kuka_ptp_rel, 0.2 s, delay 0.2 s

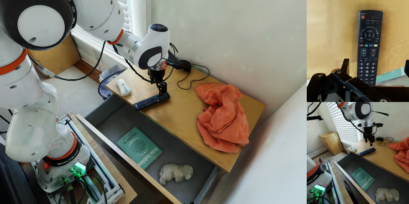R joints -30 8 29 -139 -6 146 -162, 489 -9 110, 0 -1 -100, -25 -97 1, 85. Camera 72 -433 807, 40 43 -80, 74 -67 1

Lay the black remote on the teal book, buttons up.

PTP_REL {A1 -0.13, A2 -0.07, A3 0.13, A4 -0.10, A5 -0.05, A6 0.07, A7 0.06}
